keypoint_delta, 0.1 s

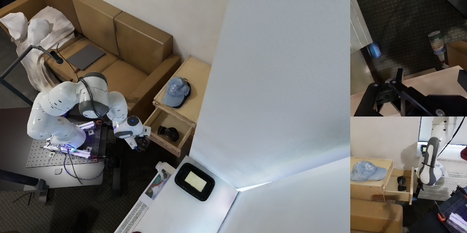R -246 1371 501, 0 100 2, -63 -1 78, 85. Camera 1258, 0 89 45, 100 0 0

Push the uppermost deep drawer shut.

R525519521501499502505502494
